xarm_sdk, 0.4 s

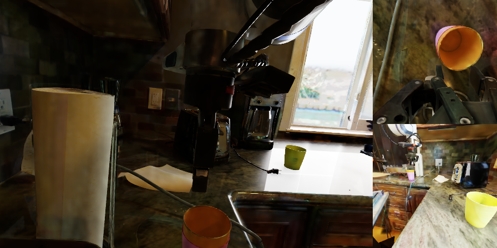R 345 361 161, -8 7 -99, -76 65 11, 41. Camera 129 574 314, 76 -62 -21, -62 -78 8
arm.set_servo_cartesian([345.4, 360.6, 160.5, 174.0, 0.2, -130.6])
arm.set_gripper_position(392)

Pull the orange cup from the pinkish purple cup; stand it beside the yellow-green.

arm.set_servo_cartesian([345.0, 357.2, 160.8, 173.8, -0.3, -130.2])
arm.set_gripper_position(386)
